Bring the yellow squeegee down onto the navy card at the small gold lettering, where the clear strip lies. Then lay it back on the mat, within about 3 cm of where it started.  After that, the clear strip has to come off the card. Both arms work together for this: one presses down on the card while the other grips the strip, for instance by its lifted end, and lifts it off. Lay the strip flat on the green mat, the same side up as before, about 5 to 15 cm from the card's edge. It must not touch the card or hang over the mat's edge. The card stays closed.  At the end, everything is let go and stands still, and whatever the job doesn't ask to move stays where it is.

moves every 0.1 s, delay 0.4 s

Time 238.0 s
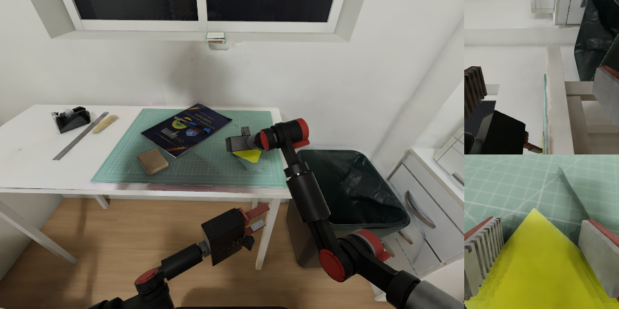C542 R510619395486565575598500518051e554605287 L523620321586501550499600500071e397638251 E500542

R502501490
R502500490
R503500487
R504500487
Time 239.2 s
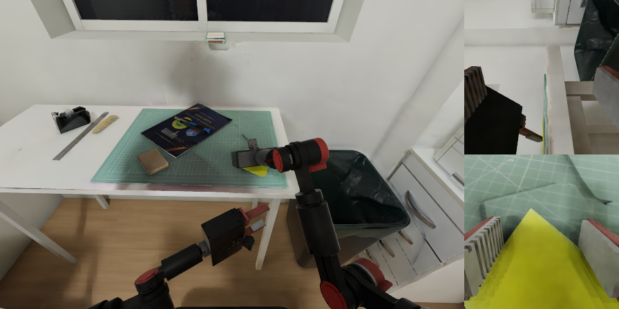C542 R514619378486565575598501518051e554615276 L523620321586501550499600500071e397638251 E500542

R503500486
R503501486
R504501487
R504500487
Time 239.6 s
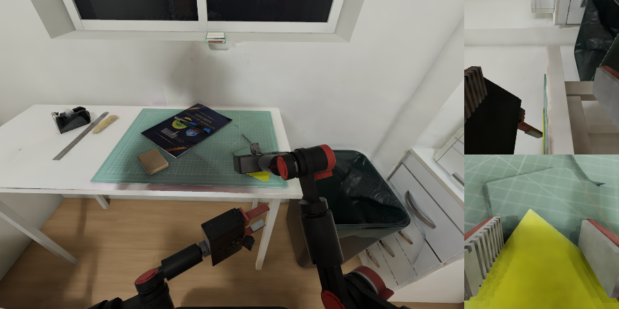C542 R516619373486565575598500518051e554618272 L523620321586501550499600500071e397638251 E500542

R503501489
R503501489
R504500488
R504501486
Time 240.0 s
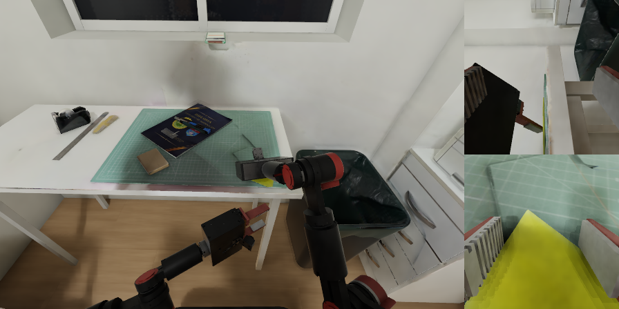C542 R517619368486565575598500518051e554620269 L523620321586501550499600500071e397638251 E500542

R504500486
R504501487
R503501487
R503500486
